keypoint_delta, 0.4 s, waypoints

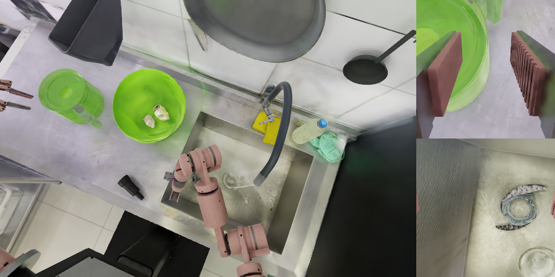R -116 909 12, -18 97 -14, 25 18 95, 77. L -585 697 270, 61 79 -4, -5 -1 -100, 31. Camera 1175, 0 98 21, 100 0 0

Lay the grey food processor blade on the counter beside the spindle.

R534626485581522520494491534 L500500500499500496500500505
